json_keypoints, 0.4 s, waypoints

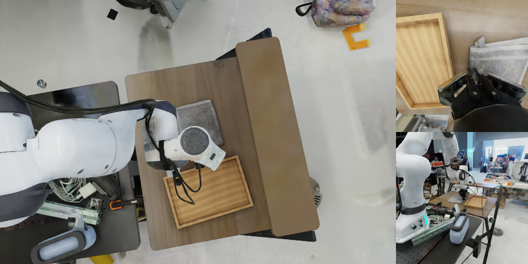R 582 27 19, 1 0 -100, -9 100 0, 14. Camera 575 -46 1121, 2 12 -99, 99 -13 0
{"arm": {"points": [581.1, 27.6, 138.6, 583.2, 10.7, 18.7, 580.2, 44.2, 18.6]}}

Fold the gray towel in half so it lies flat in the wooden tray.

{"arm": {"points": [579.0, 24.5, 148.6, 580.1, 14.8, 28.6, 578.2, 34.7, 28.6]}}
